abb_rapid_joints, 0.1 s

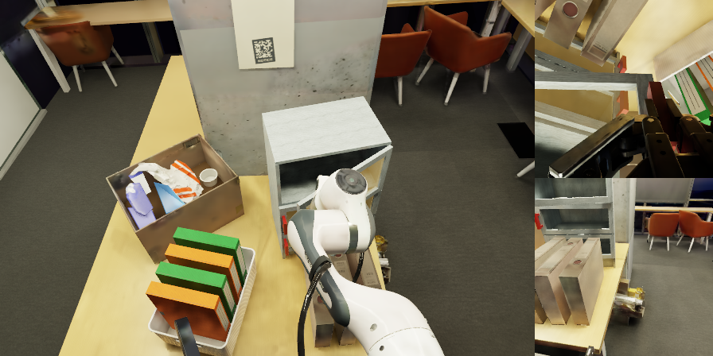R joints -4 -3 18 -103 11 118 -32, 597 192 491, 24 24 -94, -67 74 1, 14. Camera 5 207 1389, 66 10 -74, 7 -99 -7
MoveAbsJ [-4.0,-2.5,18.3,-102.9,11.4,117.8,-31.7], vmax, fine, tool0;
g_MoveTo 13.6;

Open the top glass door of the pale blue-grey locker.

MoveAbsJ [-6.6,-14.7,9.8,-114.4,19.6,111.1,-59.5], vmax, fine, tool0;
g_MoveTo 0.0;
